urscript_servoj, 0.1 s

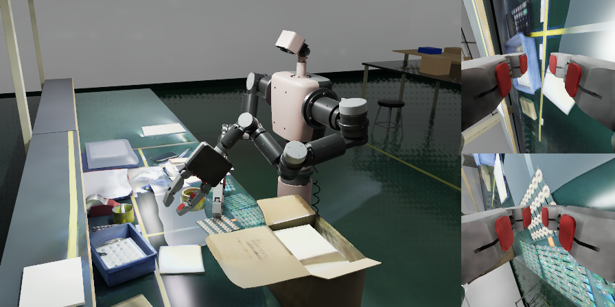R joints -77 106 -157 88 2 -57 -86, 430 136 27, 33 70 -64, -27 -58 -77, 29. L joints 10 86 146 82 147 100 35, 628 224 141, 69 -1 -73, -73 2 -69, 50. Camera 908 1615 865, -32 -88 -34, -94 34 0
servoj([-1.3447, 1.8535, -2.7431, 1.5316, 0.0295, -1.0003, -1.5067]) # right
rq_move(186) # right
servoj([0.1720, 1.4950, 2.5400, 1.4330, 2.5661, 1.7432, 0.6036]) # left
rq_move(135) # left

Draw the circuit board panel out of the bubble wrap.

servoj([-1.3709, 1.8735, -2.7140, 1.5455, 0.0248, -1.0232, -1.5544]) # right
rq_move(183) # right
servoj([0.1778, 1.4931, 2.5420, 1.4427, 2.5710, 1.7378, 0.6026]) # left
rq_move(136) # left
